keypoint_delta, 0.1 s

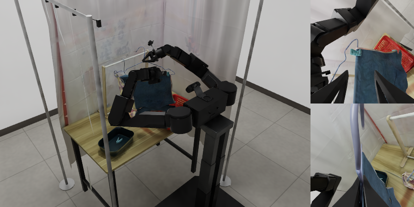R -75 790 1660, -91 36 -22, 5 61 79, 4. L 33 824 1510, 59 42 69, 8 82 -57, 43. Base. Camera 1343, 0 56 83, 100 0 0

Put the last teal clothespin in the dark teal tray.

R500501500499503504499497497 L503494502501506495503499500
